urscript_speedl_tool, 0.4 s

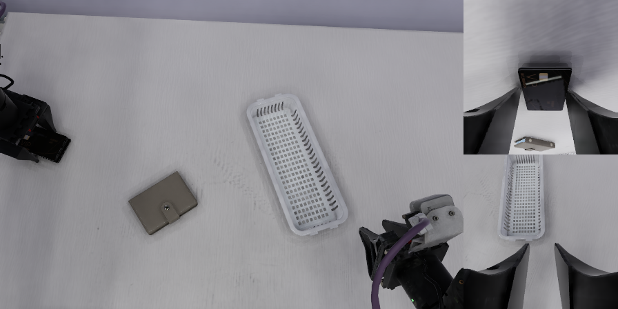R 219 612 133, -27 40 88, 96 1 29, 36. L -374 738 330, -7 100 1, 34 1 94, 63. Camera 752, 0 92 38, 100 0 0

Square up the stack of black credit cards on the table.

speedl(in_tool([0.000, 0.000, 0.000, 0.00, 0.00, 0.00]), a=5) # right
rq_move(148) # right
speedl(in_tool([0.001, 0.000, 0.000, 0.01, 0.02, 0.00]), a=5) # left
rq_move(35) # left
